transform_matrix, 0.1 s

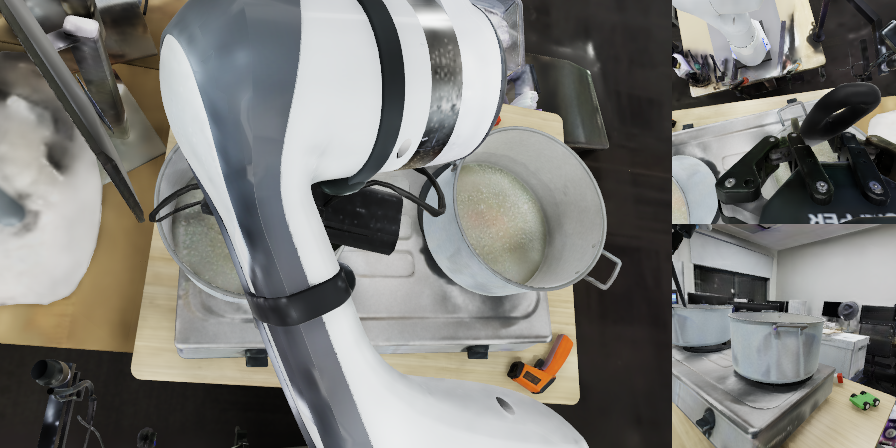R 404 132 467, -46 4 -89, 23 97 -8, 33. Camera 306 200 983, 24 -24 -94, -5 -97 23
matrix: -0.858 0.234 -0.457 0.404 0.245 0.969 0.036 0.132 0.451 -0.081 -0.889 0.467; gripper: 0.033

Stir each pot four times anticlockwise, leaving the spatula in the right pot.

matrix: -0.908 0.190 -0.373 0.435 0.208 0.978 -0.009 0.117 0.363 -0.086 -0.928 0.458; gripper: 0.000
